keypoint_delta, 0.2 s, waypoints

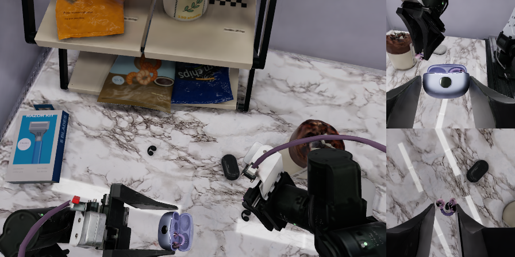R 114 605 117, -62 66 43, 58 1 81, 28. L -41 548 48, 98 -17 -4, -5 -2 -100, 63. Camera 777, 0 92 39, 100 0 0

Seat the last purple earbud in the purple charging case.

R467449497499511443474517443 L500500500502501541498500460
